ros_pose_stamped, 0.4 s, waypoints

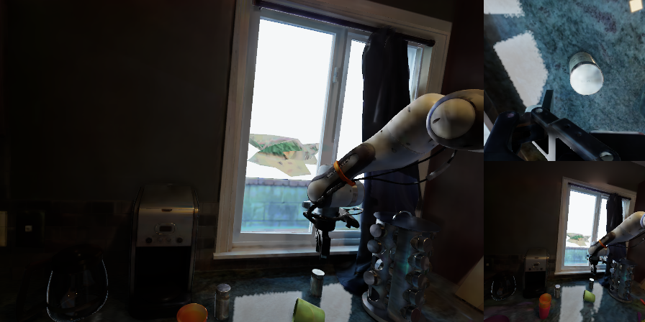R 612 -132 147, 0 0 -100, -76 65 0, 89. Camera 47 586 563, 85 -52 -10, -51 -85 8
pose: {position: {x: 0.6119, y: -0.1319, z: 0.1470}, orientation: {x: 0.417, y: -0.909, z: 0.001, w: 0.002}}
gripper: {position: 0.0886}

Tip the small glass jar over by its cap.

pose: {position: {x: 0.6137, y: -0.1325, z: 0.1301}, orientation: {x: 0.417, y: -0.909, z: 0.001, w: 0.003}}
